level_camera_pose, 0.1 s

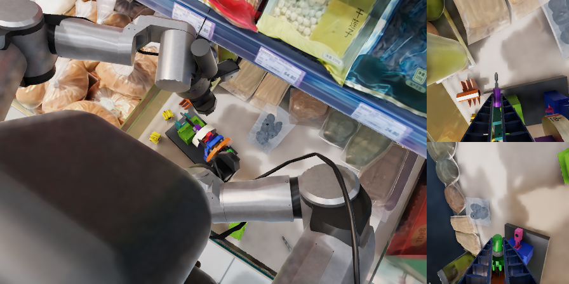R 43 782 217, 45 76 48, -55 65 -52, 14. L -28 805 385, 17 98 13, 54 2 -84, 10. Camera 886, 0 94 33, 100 0 0
R511695304545576548445565448014 L493701346517598513554502416010

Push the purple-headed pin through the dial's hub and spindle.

R511695304545576548445565448000 L489690342525593525554507416000
